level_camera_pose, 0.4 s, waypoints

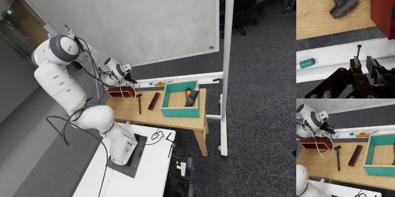R -422 632 845, 12 96 25, -87 -2 50, 19. Camera 700, -31 69 65, 91 41 0
R395658461512596525413498550019

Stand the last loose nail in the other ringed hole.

R395664464511596527414495552019
